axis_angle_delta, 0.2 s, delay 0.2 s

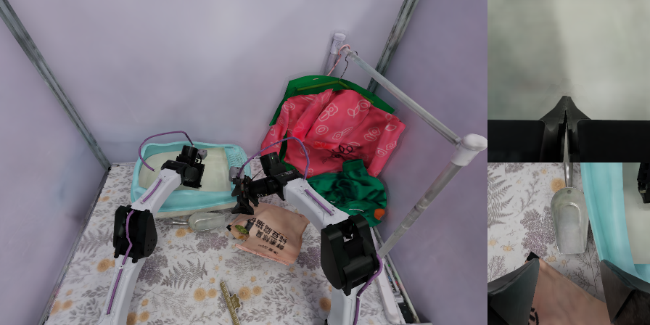R 397 -34 179, 4 90 -44, 100 -2 6, 64. L 582 123 45, 53 -17 -83, -30 -96 1, 0. Camera -54 -48 873, 67 -3 -74, -5 -100 -1

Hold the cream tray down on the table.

right position: 2.6 1.9 0.3; rotation: 0.54 -0.46 0.71 12.1; gripper: 6.5
left gripper: 0.0
